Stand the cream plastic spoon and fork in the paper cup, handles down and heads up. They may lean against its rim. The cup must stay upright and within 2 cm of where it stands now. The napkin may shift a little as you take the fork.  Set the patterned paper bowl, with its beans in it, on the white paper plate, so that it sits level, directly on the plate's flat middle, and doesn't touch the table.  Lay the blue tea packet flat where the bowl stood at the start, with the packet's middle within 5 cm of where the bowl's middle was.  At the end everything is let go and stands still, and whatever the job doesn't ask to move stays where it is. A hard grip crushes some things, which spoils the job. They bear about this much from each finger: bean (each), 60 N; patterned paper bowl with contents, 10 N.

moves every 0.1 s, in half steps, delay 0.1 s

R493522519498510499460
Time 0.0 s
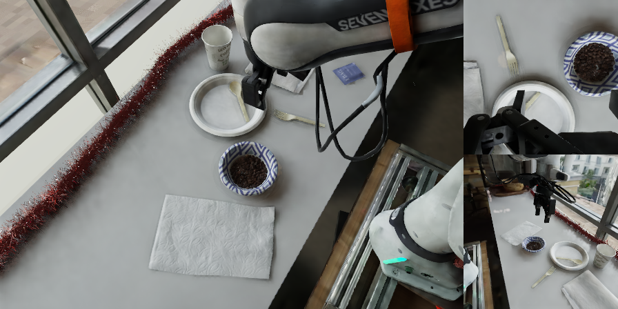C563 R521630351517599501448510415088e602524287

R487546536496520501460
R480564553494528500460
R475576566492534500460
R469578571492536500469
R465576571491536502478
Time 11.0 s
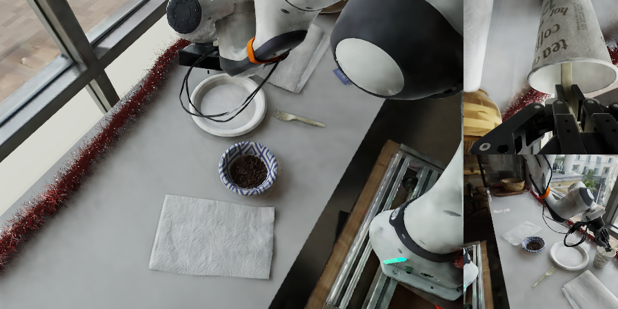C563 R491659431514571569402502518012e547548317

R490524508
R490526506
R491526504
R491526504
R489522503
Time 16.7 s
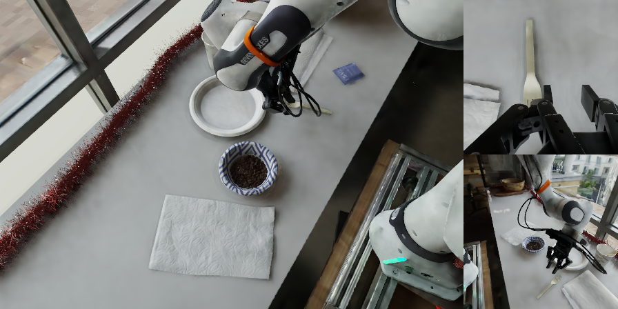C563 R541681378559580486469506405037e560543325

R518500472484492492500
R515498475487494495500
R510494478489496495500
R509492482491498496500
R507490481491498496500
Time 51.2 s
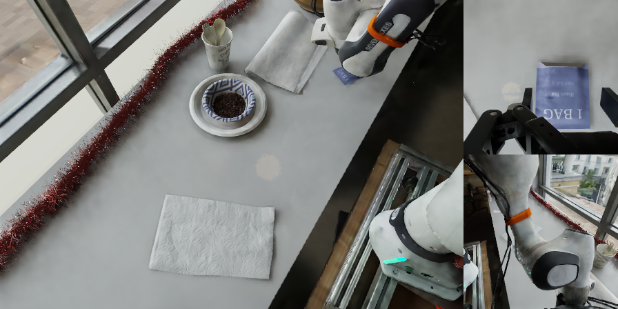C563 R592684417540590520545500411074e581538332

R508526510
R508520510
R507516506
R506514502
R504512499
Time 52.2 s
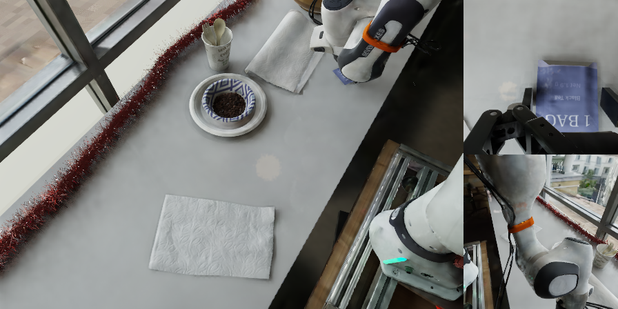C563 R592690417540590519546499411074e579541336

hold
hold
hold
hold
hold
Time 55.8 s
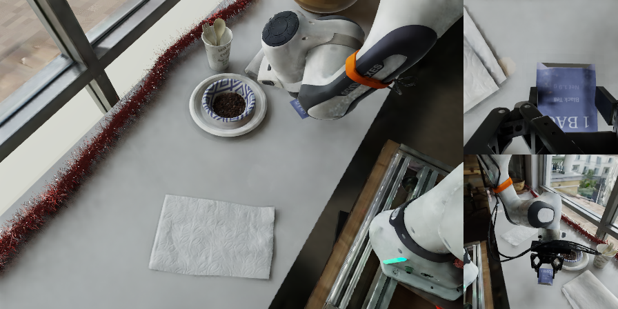C563 R553678377537591520546501411063e581529311

R441494425502504494500
R440494422502504494500
R443494425500504494500
R441496425500504494500
R439496426500504494500
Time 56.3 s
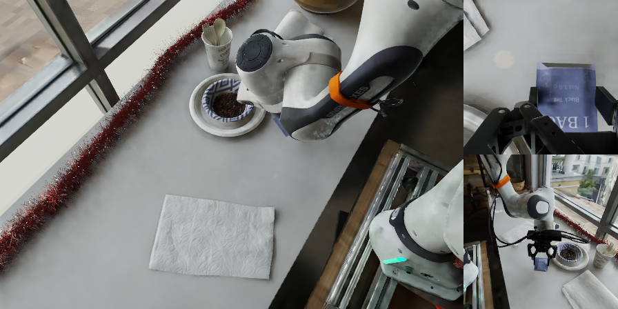C563 R541678364537591520546501411063e578529308

R440498431502504494500
R435500431502504494500
R433502431500506494500
R435504433500506494500
R431506430500504492500
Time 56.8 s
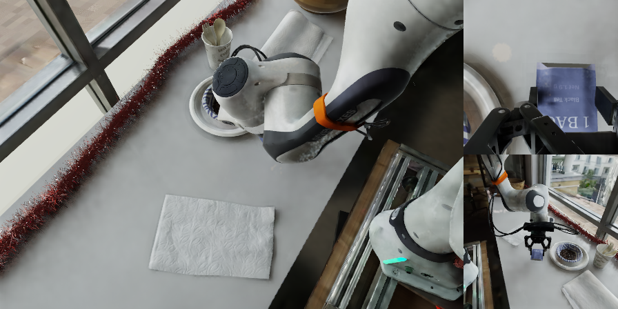C563 R530679352536591520546501411063e575529305

R430506428500504492500
R430508426500504492500
R430518428500504492500
R433530431500504492500
R451546450500504492500
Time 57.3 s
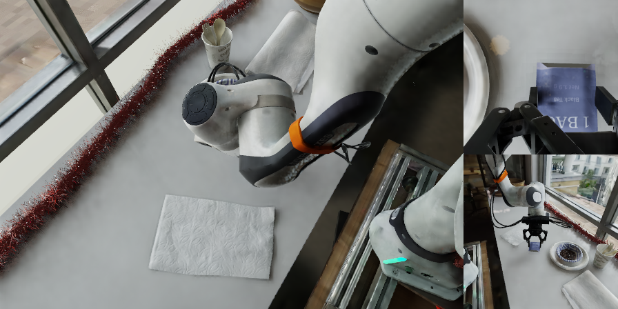C563 R518680339536591520546501411063e569531304

R469556467500506492500
R484546481500506492500
R490532491500504494500
R486516496501502496517
R486508496502502499517
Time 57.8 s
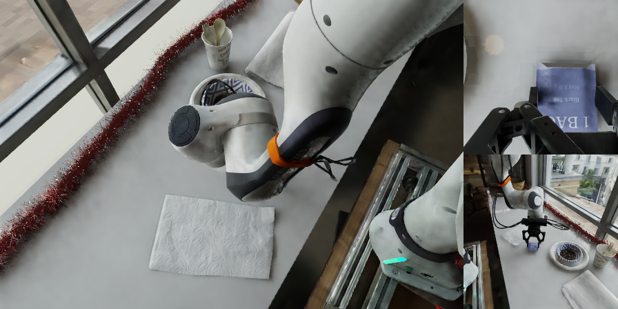C563 R514687334538590519545499411063e561535306

R486492498502502499515
R488478497502502499505
R489440495
R492402492
R493364488
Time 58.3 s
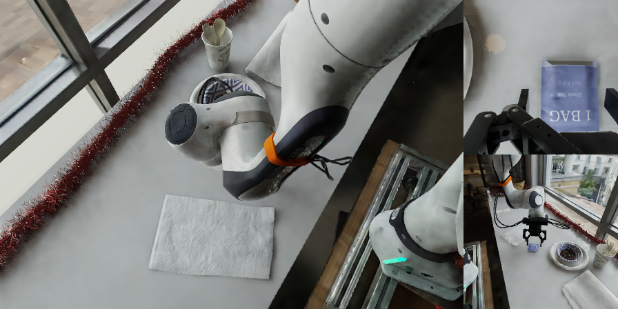C563 R512686335538591519544500410080e562534306

R494342484
R500376484
R506420483
R511462482497498495500
R515488483496498493500
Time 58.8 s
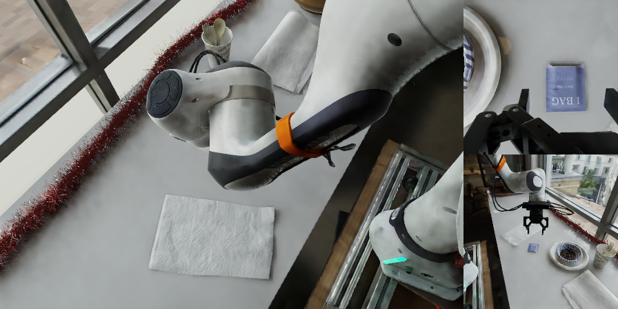C563 R510665335537591521544503410080e573528299

R512498485497498495500
R507500489
R502498494
hold
R499496502
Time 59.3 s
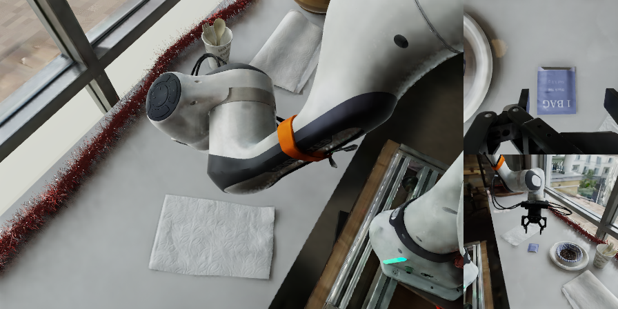C563 R511665333539590519545500410080e574528298

R499496502
R499496502
hold
hold
hold
hold
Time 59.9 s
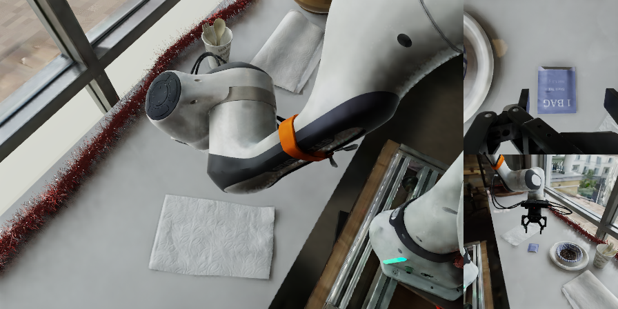C563 R511664333539590520545500410080e574528298

hold
hold
hold
hold
hold
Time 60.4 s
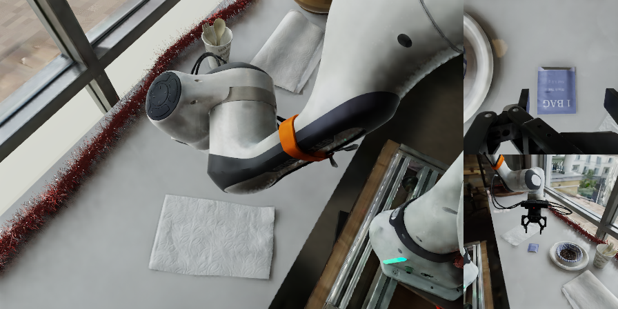C563 R511664333539590520545500410080e574528298

hold
hold
hold
hold
hold
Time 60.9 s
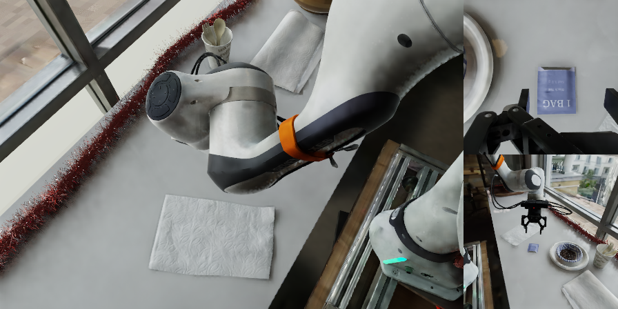C563 R511665333539590520545500410080e574528298

done
